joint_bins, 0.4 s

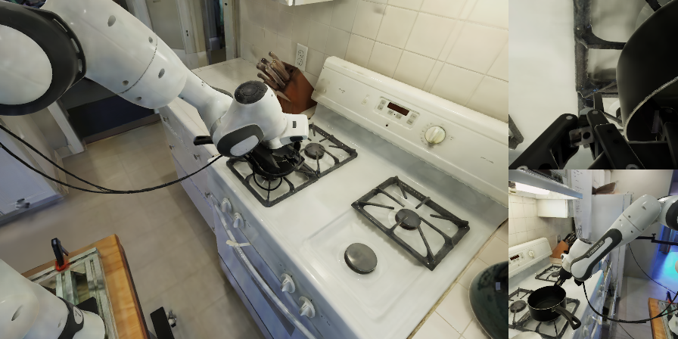R joints 30 24 -20 -118 26 170 -15, 700 102 86, 49 6 -87, -10 99 1, 40. Camera 277 -335 634, 39 60 -70, 84 -54 0

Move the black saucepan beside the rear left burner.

128 128 128 128 128 128 128 118
